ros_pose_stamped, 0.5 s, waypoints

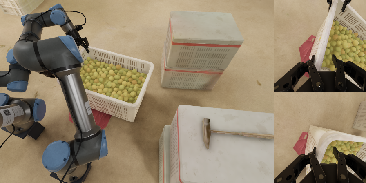R 564 213 284, -1 -46 -89, 50 -77 40, 57. L 346 158 288, 51 -12 -85, 50 -77 40, 57. Camera 42 -585 1073, 48 32 -82, 56 -83 0
right_pose: {position: {x: 0.5641, y: 0.2132, z: 0.2842}, orientation: {x: 0.939, y: 0.248, z: -0.065, w: 0.229}}
right_gripper: {position: 0.0567}
left_pose: {position: {x: 0.3465, y: 0.1580, z: 0.2883}, orientation: {x: 0.912, y: 0.309, z: 0.230, w: 0.141}}
left_gripper: {position: 0.0570}

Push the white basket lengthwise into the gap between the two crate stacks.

right_pose: {position: {x: 0.5636, y: 0.2182, z: 0.2835}, orientation: {x: 0.939, y: 0.247, z: -0.064, w: 0.229}}
right_gripper: {position: 0.0564}
left_pose: {position: {x: 0.3444, y: 0.1630, z: 0.2873}, orientation: {x: 0.912, y: 0.309, z: 0.230, w: 0.141}}
left_gripper: {position: 0.0562}
